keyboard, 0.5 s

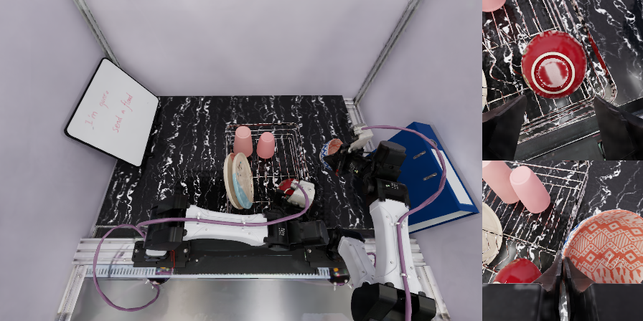R 283 637 385, -43 40 81, 90 19 39, 4. L 164 702 245, 32 47 82, 94 -4 -34, 77. Camera 854, -1 86 51, 100 1 0

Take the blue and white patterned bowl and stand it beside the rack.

R> d43 f45 s34 k6 q5 l18 x4 L> a1 w1
